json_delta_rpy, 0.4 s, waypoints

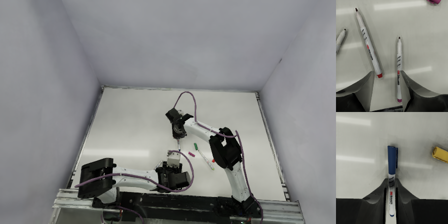R 364 -3 19, 35 6 -94, 14 -99 -1, 9. L 134 17 51, 65 -15 -75, -12 -99 9, 38. Camera -118 25 978, 57 4 -82, 5 -100 -1

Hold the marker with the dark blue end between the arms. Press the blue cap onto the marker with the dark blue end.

{"right": {"position": {"x": -1.7, "y": -1.9, "z": -0.5}, "rotation": {"roll": -0.5, "pitch": 0.4, "yaw": 0.0}, "grip": 0.32}, "left": {"position": {"x": 0.3, "y": -9.8, "z": 2.3}, "rotation": {"roll": -0.3, "pitch": 0.2, "yaw": -0.1}}}
